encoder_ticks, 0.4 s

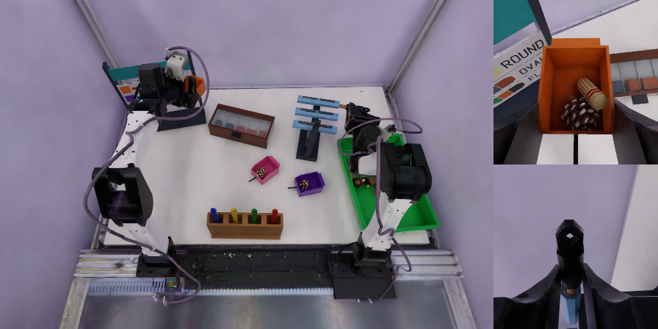R joints -5 112 44 68 9 89, 515 -333 163, 97 -22 -3, -3 0 -100, 22. L joints -2 100 89 -17 20 11, 511 242 267, 83 -36 -44, -40 -91 -1, 66. Camera -157 29 973, 48 2 -88, 0 -100 -3
1996,3327,2547,2823,2145,3066,22,2030,3180,3060,1860,2276,2168,66

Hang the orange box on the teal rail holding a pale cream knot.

1996,3326,2547,2823,2145,3066,0,2103,3139,3018,1848,2236,2143,25
